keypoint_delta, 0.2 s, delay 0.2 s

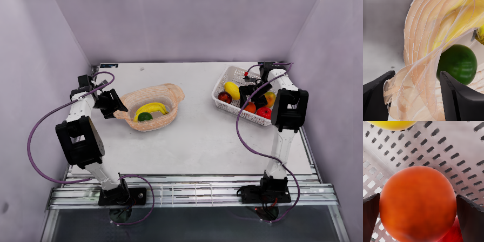R 318 906 603, -38 92 4, 90 36 24, 83. L -305 830 543, 36 83 44, 83 -49 25, 51. Camera 949, -2 86 51, 100 2 0

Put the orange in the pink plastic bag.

R500498499496499500505501502 L500500500467520490533480510
